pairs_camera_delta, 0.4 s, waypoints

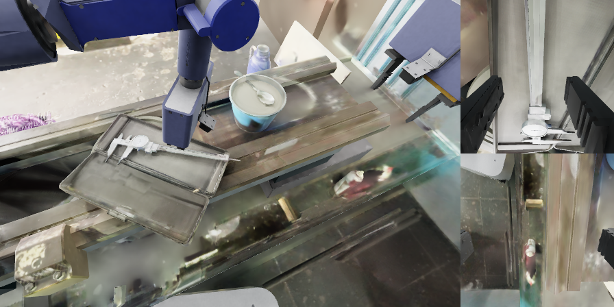R 310 -102 411, -22 55 81, -42 -80 43, 82. L -99 -35 476, -24 56 80, -18 78 -60, 39. Base. Head -6 60. Camera 491, 7 -50 -86

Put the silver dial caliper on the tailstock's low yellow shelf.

R: position x=+0 y=+0 z=+0 rotation rx=+0.0 ry=-0.1 rz=+0.0 | L: position x=-5 y=+24 z=+33 rotation rx=-0.9 ry=+0.0 rz=-0.1 grip=-1 | base forward=+0 left=+0 turn_left=+0.0
